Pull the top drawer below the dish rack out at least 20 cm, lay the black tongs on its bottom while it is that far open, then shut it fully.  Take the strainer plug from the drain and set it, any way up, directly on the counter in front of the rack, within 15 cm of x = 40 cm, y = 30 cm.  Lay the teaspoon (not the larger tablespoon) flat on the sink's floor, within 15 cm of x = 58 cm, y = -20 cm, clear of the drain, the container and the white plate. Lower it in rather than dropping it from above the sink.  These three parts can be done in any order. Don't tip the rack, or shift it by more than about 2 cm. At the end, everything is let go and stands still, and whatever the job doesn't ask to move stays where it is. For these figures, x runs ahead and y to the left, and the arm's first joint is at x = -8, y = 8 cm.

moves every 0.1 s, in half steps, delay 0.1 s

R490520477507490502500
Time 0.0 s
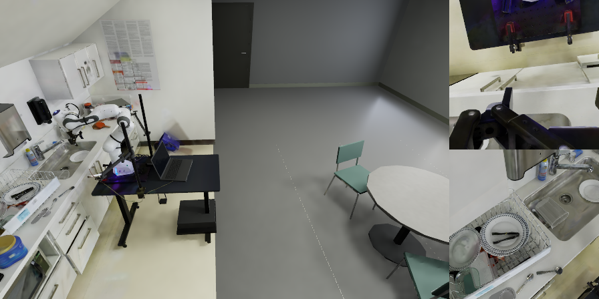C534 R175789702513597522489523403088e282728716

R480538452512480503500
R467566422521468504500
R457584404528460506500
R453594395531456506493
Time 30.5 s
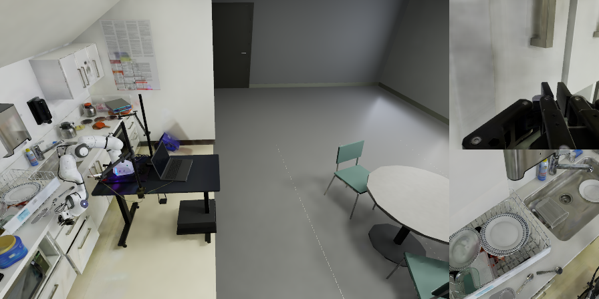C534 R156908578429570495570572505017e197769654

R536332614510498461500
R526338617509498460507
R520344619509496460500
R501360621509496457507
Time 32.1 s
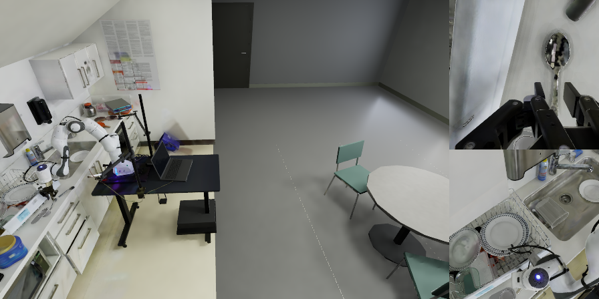C534 R125878614481598498597519517028e181741695

R533498494
R533500497
R527500502
R517498509
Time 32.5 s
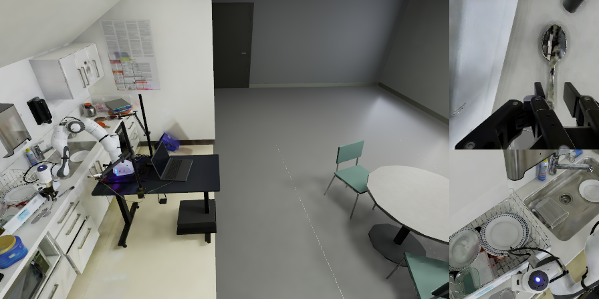C534 R128878612482598498597518519028e182741695

R507496512
R501492512
R497492510
R499494506
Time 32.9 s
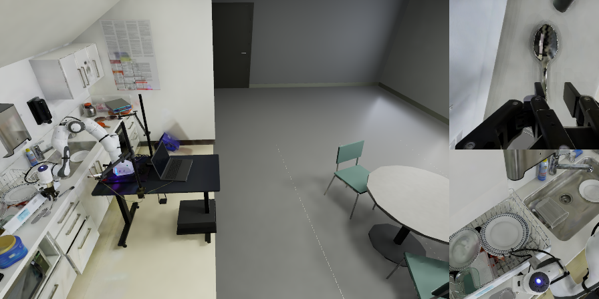C534 R129878613483599499597517517028e182740694

R500498503
hold
hold
hold
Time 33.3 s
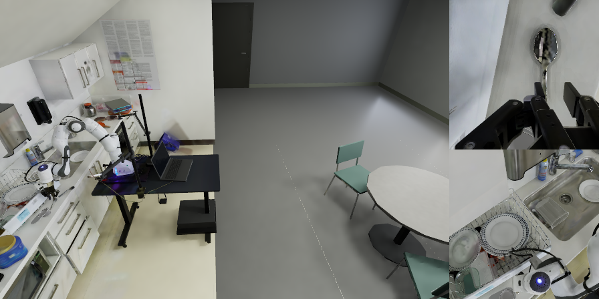C534 R129877613482598499597518517028e183740694

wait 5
R492524496
R485546497
R483560495
R479568489
R480560485
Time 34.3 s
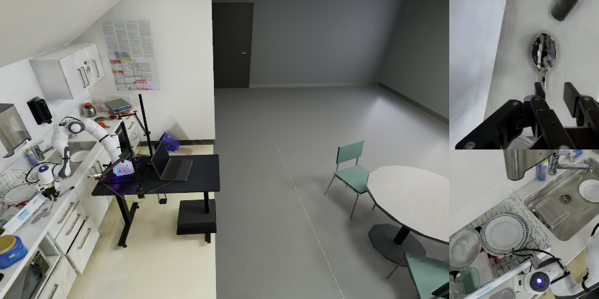C534 R129882615483599500597517516028e181742693

R479552483
R482536484
R484522482
R485514484
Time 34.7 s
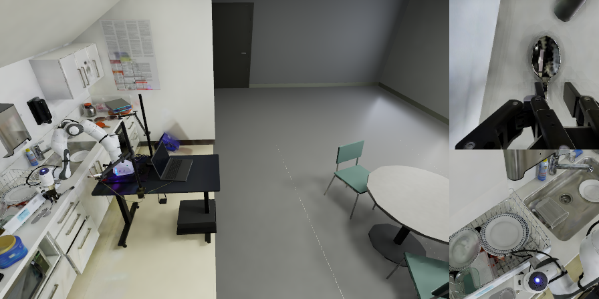C534 R128888615484599500597516516028e179745691

R486510486
R487510487497498502472
R489510489498498501472
R493510491498500501474
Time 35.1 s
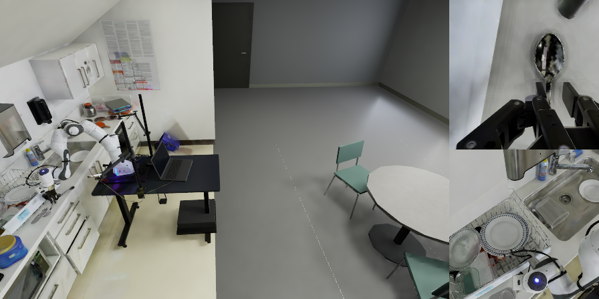C534 R127888614483599500597517516021e178746691

R495508494498500501484
R499506496500500500494
R503506498499500498495
R504506499500500497495
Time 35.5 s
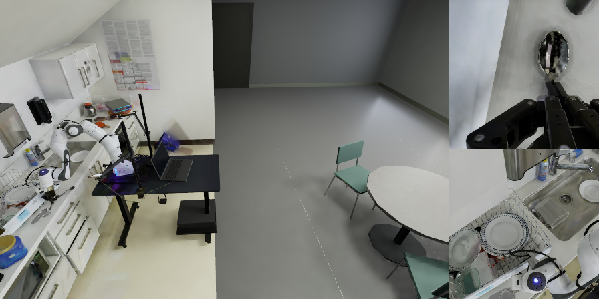C534 R126888613482598499597518516005e178747691

R504506499500500497495
R506506501
R506506501
R506506501
R506506501
R506506501
R507506502
R507506502
R517474505
R525442509
R533410530502504499495
R539384559503506500495
R537392611506514501495
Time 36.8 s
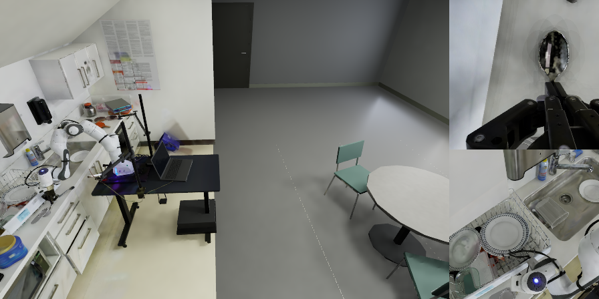C534 R128883611484599496598517514005e180744694

R536412655508520501495
R534440685510524503495
R533458693507526502495
R534468689504528502495
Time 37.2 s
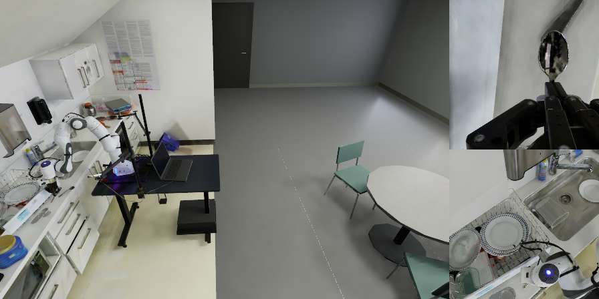C534 R130876630484599500599516505005e187734702

R533472688502532503495
R531470685502532503495
R528470681502534503495
R520468678502534506495
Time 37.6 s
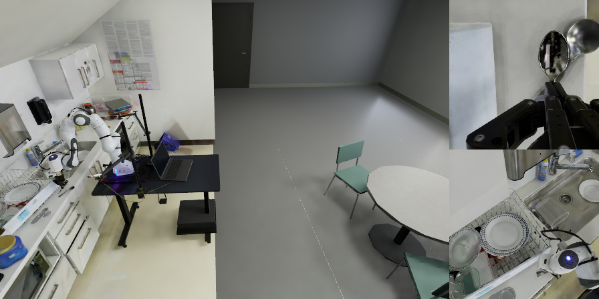C534 R132876652485599502599515492005e194728708

R513468675502532506495
R502470674502532506495
R492472671502532506495
R477476665501532504495
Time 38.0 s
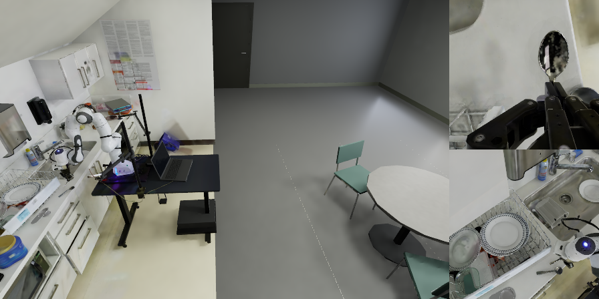C534 R132876679486599506595515474005e200724715

R467478661501532504495
R453480654502532503495
R443482647502530503495
R427484637500530503495
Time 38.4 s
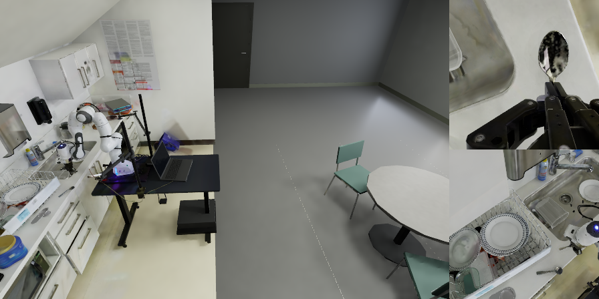C534 R125876702486599509589516458005e200723721

R416490630500530503495
R408496626500530500495
R404502624502528499495
R403504622502528496495
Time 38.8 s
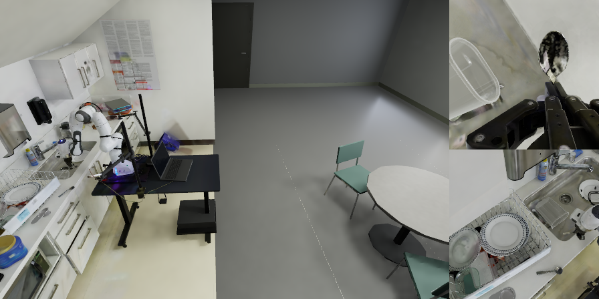C534 R112875721485598511581518445005e196726727

R400504622502528496495
R400504622499530496495
R398504623499530496495
R398510623499530496495
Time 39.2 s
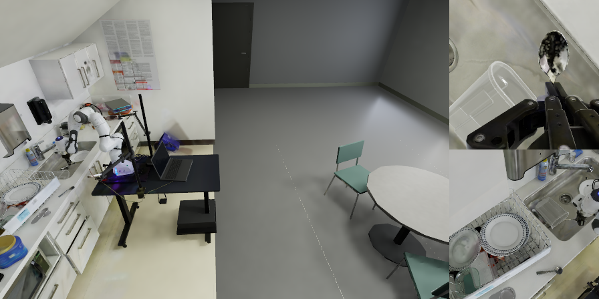C534 R100876737487598513573518434005e189731732

R399516620500530497495
R402534615499528496495
R406552610499530496495
R414578598499528496495
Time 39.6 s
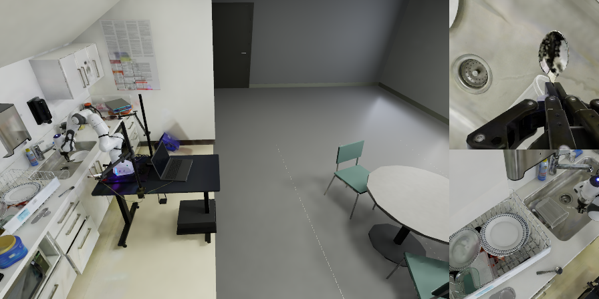C534 R084881757489598515561519423005e179743740

R421598587498528497495
R433618570498528497495
R443628557499526498495
R455632540500520497495
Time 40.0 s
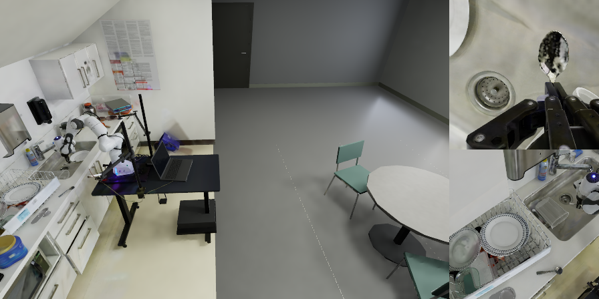C534 R077896768492598515553517417005e170757744

R463630524502514499495
R469604512500510500495
R469580506501506502495
R471550508501504504495
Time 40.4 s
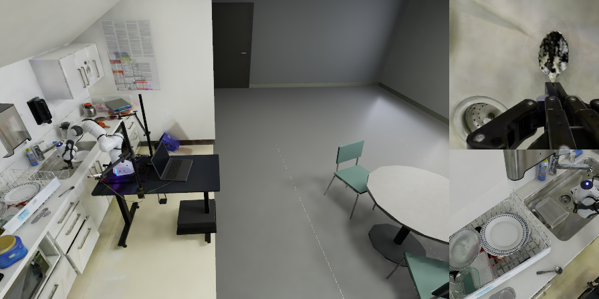C534 R075918771496599516548516414005e163774746

R472528509501504504495
R475506510501504504495
R500500500500500500495
R500500500
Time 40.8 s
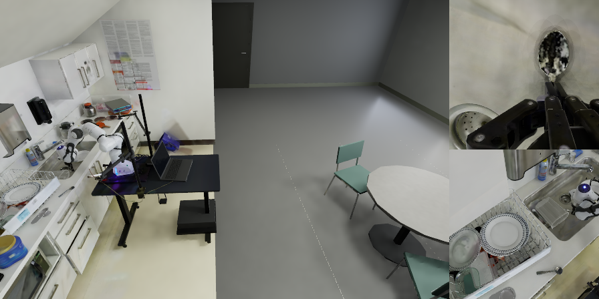C534 R074924771495599515548516414005e161781746

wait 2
R500500500500500500525
R500500500500500500525
R500500500500500500524
R496492501501500502515
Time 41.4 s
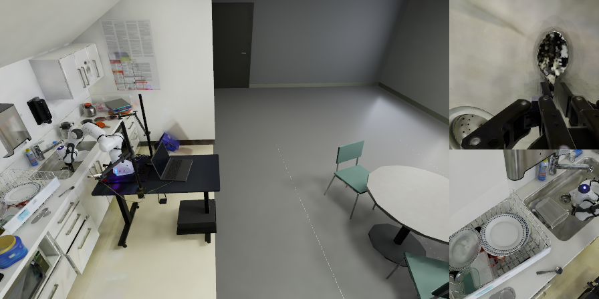C534 R075925770496599515548516414025e161781746

R500500500500500500506
R500500500
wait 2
R500480500498510504500
R497460500496518511500
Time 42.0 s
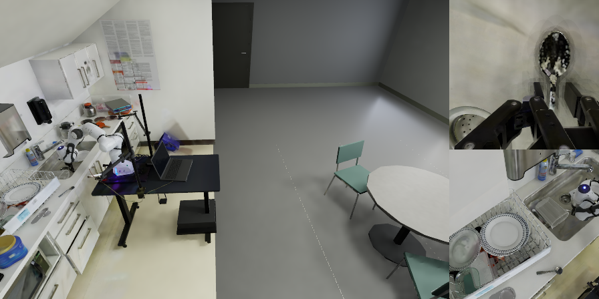C534 R074925771496599515548516414031e161781746

R494436499494530518500
R494414502490538523500
R492406509489544524500
R487406516489546524500
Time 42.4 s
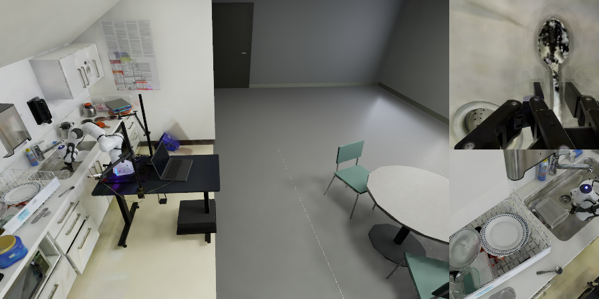C534 R070921770487598513532517407031e162779747

R473426521487548523500
R460446524487548523500
R445466528489548524500
R432478533489548524500
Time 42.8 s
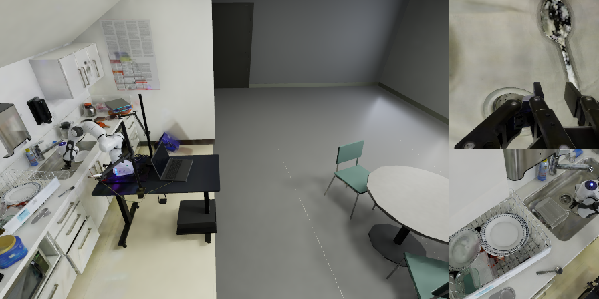C534 R065914773479597511508513401031e163777747

R417490537490548526500
R407500537491546527500
R409514536491546527500
R414526532491546527500
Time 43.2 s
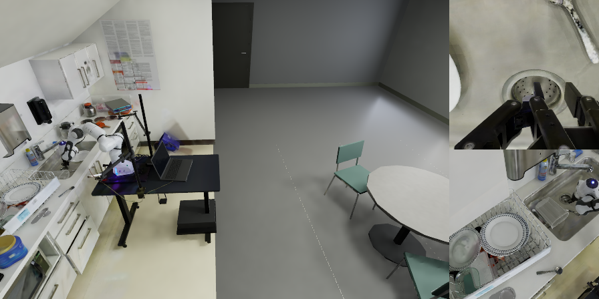C534 R055914778470595512484507402031e161784747

R429536526493542526500
R442540523494538525500
R457524516498526517500
R467506513499516511500
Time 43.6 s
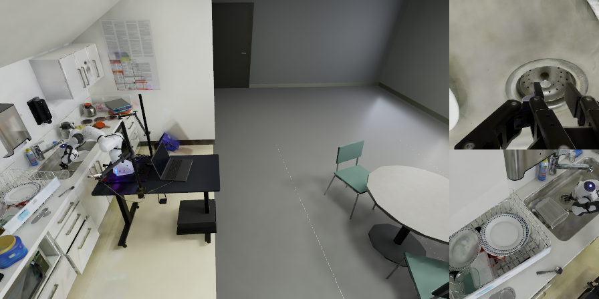C534 R049922780464592514466501406031e160795746

R473488511501508507500
R477476513502506506500
R483474514501504504500
R486476511
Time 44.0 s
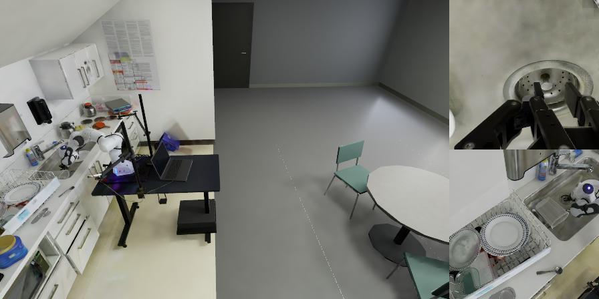C534 R047924780462591515464500407030e159799745

R491482507
R497488502
R503494500
R504496499
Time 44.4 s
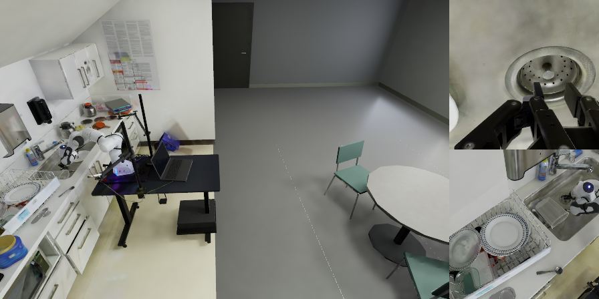C534 R045921782461591516462500408030e159799744

R504496499
R504496499
R504496499
R504498499
R506498498
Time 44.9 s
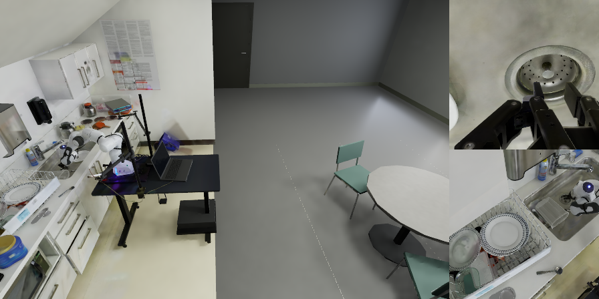C534 R045921782461591516462500407030e159799744

R506500498
R506500498
R506500498
R504500499
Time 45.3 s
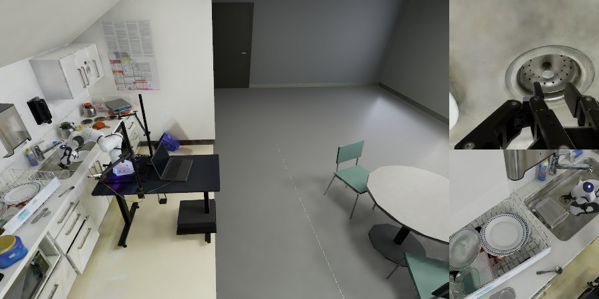C534 R045921781461591516463500407030e159798744

hold
hold
hold
hold
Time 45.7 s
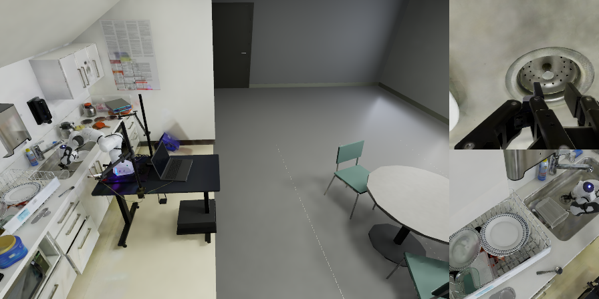C534 R045921781461591516463500407030e159799744

hold
R496522501
R491544502
R487556506
R478562507
R471562508
R465558510
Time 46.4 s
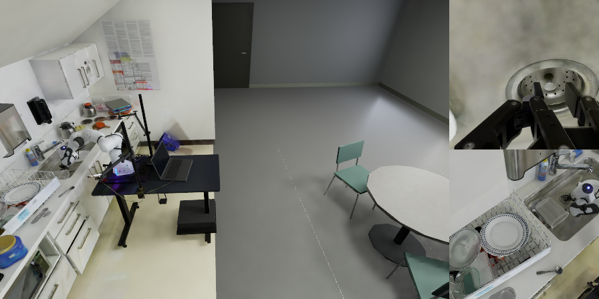C534 R046927781463592516463501407030e159804744

R468544508
R472530507
R478520507
R482514506
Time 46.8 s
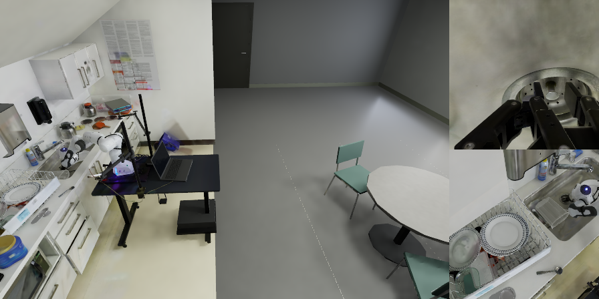C534 R044931782463591516463501407030e160811744

R485510504500500503470
R487510503500500503470
R485506504501500504472
R482498506499500506482
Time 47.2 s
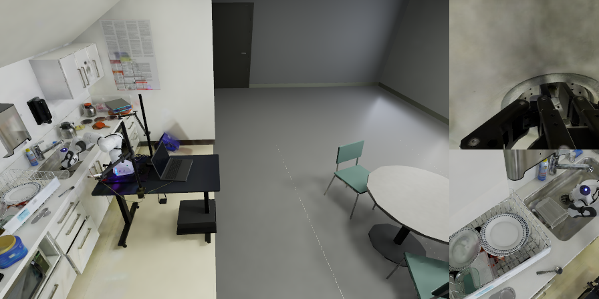C534 R044934782463592515463501407008e161814744

R481488508501500504492
R482482506
R485482507
R487484506
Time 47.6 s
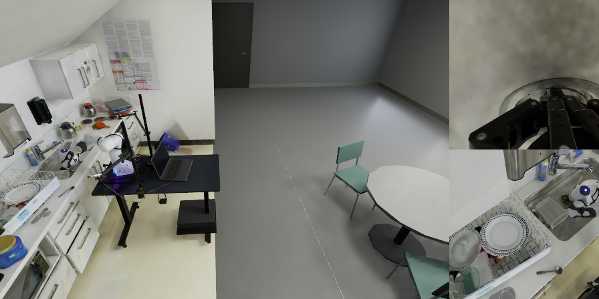C534 R044934782463592515463500407000e162816744

R487484506502500506500
R487484506502500506500
R487484506502500506500
R487484506502500506500
R487484506502500506500
R487484506502500506500
R487484506502500506500
R487484506502500506500
R487484506502500506500
R492474503502500506514
R500464500502500506512
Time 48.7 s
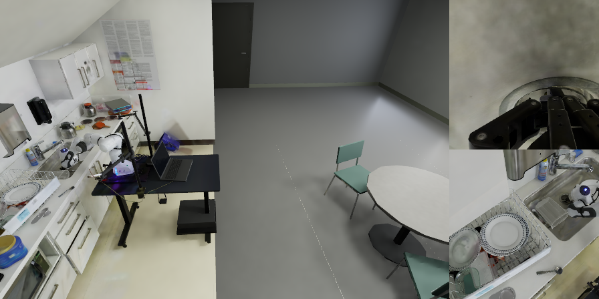C534 R044934782464592515463500407002e161816744

R506454498502500506521
R515446493502500503512
R522438493501500502517
R531436491502500499508
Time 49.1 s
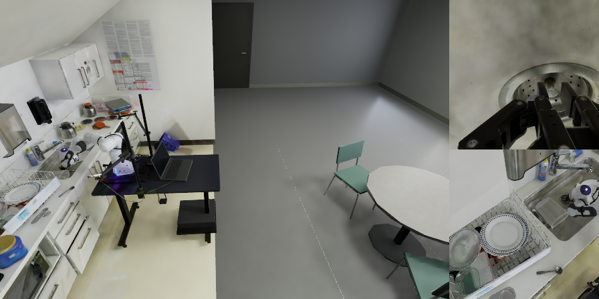C534 R042929782460590515463499407024e161812744

R535452490500502497506
R537468492
R538482493
R535488493
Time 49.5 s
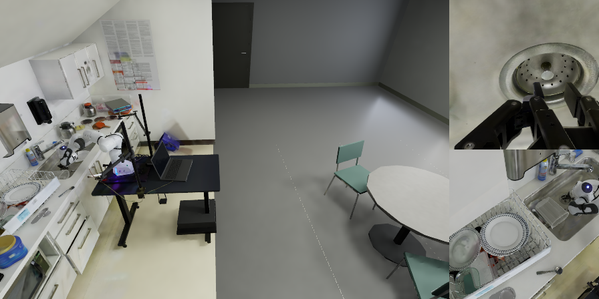C534 R042924782460590515463499407030e160805744

R532490495
R529490495
R531496494
R537508489499502493500
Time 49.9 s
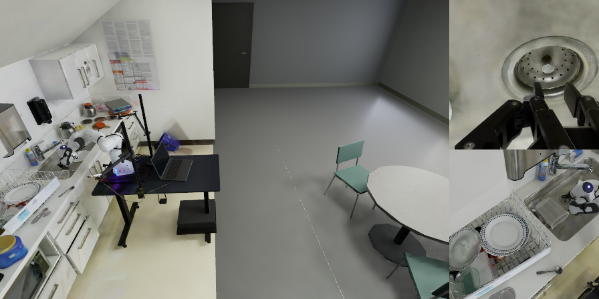C534 R041920783457589516463499407030e159802744

R542524485500500490500
R543538484499500488500
R537542486498500491500
R527534492498500494500
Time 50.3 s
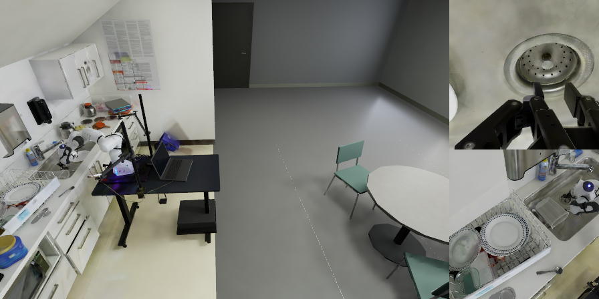C534 R044921781460590516462500408030e159799744

R510518497
R498506501
R492500503
R492498503
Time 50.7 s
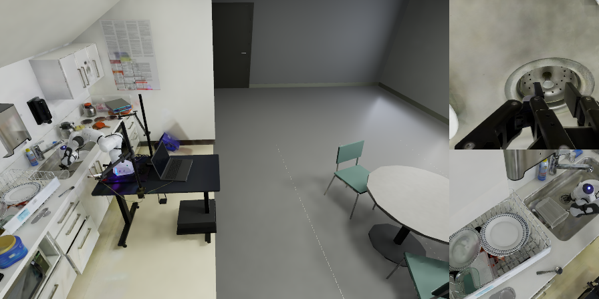C534 R047923780462591516462500407030e159799744

R492498503
R492498503
R492500503
R494502502
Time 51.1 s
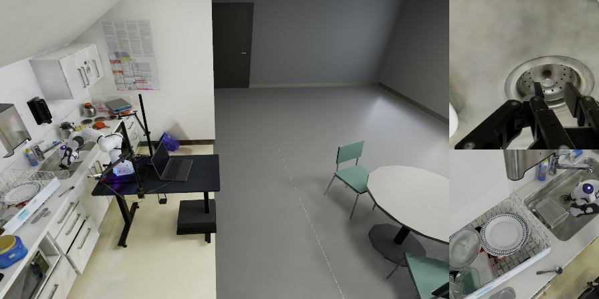C534 R046923781462591516462500407030e159799744

R496504501
R499506498
R499508498
R499508498
R499506498
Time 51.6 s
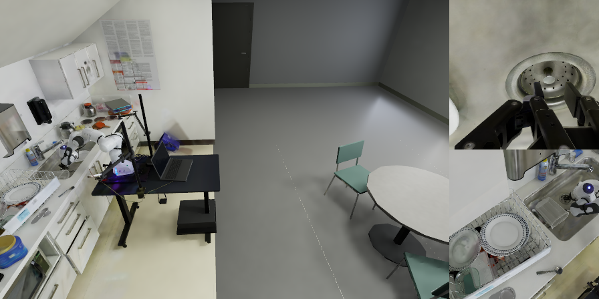C534 R046923781461591516462500407030e159799744

R499504498
hold
hold
hold
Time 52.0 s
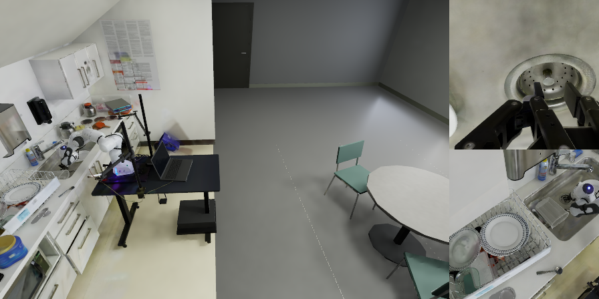C534 R046923781461591516462500408030e159800744

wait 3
R496510501
R490518503
R484526505
R482530506
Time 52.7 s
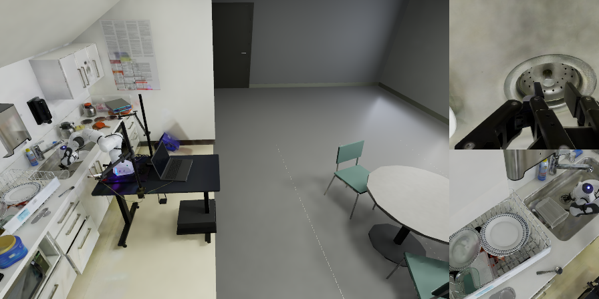C534 R045925781462591516462500408030e159802744

R484526505
R484522505
R485520504
R487512503
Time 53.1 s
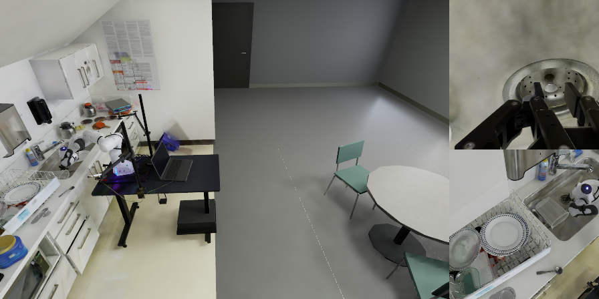C534 R044928782462591516461500408030e160808744

R487514503
R488514501
R488518501
R488520501
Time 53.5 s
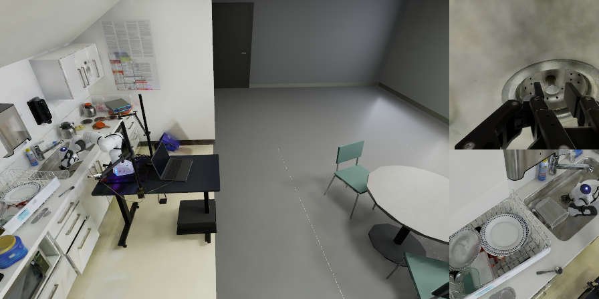C534 R043930782462591516461500408030e161812744

R488514501
R490510500
R492504499
R494502499
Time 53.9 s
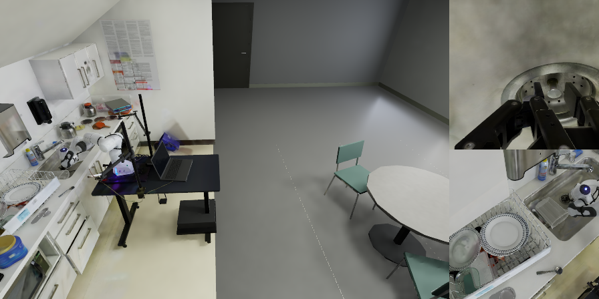C534 R042932783462591516461500408030e161815744

R496500498
R498500497
R498502497
R499502496
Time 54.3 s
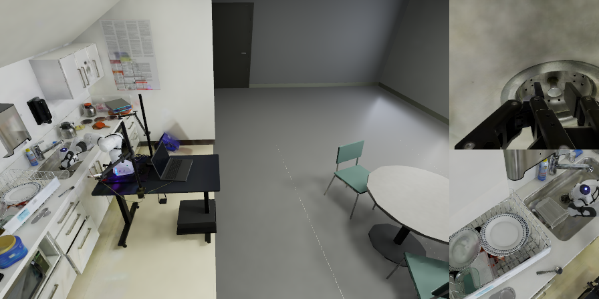C534 R042932783461591516462500408030e161816744

hold
hold
hold
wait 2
R499500498500500500470
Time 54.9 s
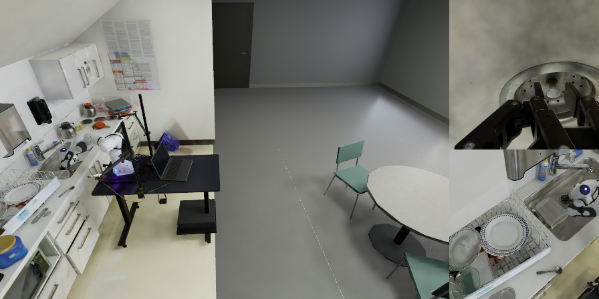C534 R042932783461591516462500407030e162816744

R499500498500500500470
R499500498500500500473
R500500500500500500483
R500500500500500500486
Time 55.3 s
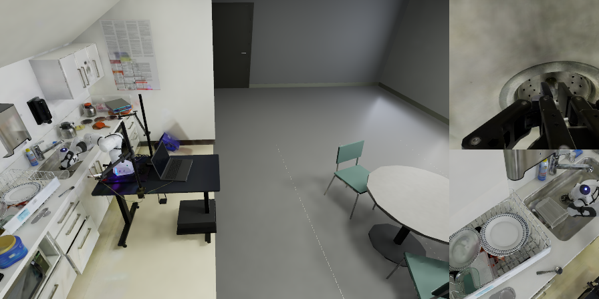C534 R041932783461591516462500407015e162816744

R499500498500500500486
R500488500500500500486
R500474500
R500456500
R500440500
R508416497
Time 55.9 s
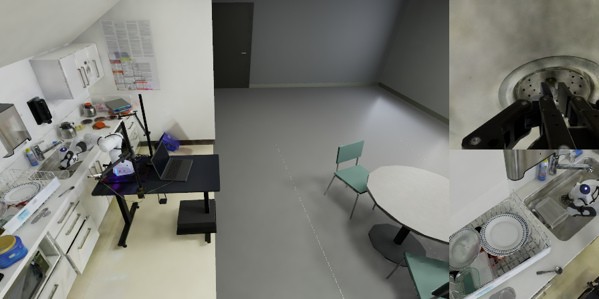C534 R040929783461591516462500407015e161813744

R515398496
R544378481500496500490
R571368467500494497490
R606366450500492497490
